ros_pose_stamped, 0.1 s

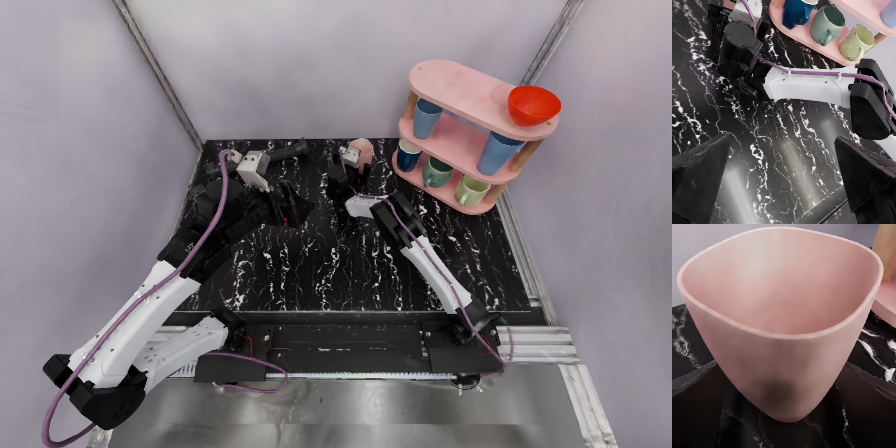R 605 -65 35, 86 -50 0, -50 -86 0, 87. L 246 115 311, 76 -57 -29, -44 -80 41, 87. Camera -136 21 855, 51 0 -86, -2 -100 -2
right_pose: {position: {x: 0.6048, y: -0.0646, z: 0.0352}, orientation: {x: 0.684, y: -0.183, z: 0.682, w: 0.185}}
right_gripper: {position: 0.0870}
left_pose: {position: {x: 0.2461, y: 0.1148, z: 0.3113}, orientation: {x: 0.800, y: -0.082, z: 0.509, w: 0.306}}
left_gripper: {position: 0.0874}

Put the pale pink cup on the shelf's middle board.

right_pose: {position: {x: 0.6057, y: -0.0655, z: 0.0345}, orientation: {x: 0.684, y: -0.183, z: 0.681, w: 0.186}}
right_gripper: {position: 0.0589}
left_pose: {position: {x: 0.2461, y: 0.1148, z: 0.3115}, orientation: {x: 0.800, y: -0.082, z: 0.509, w: 0.306}}
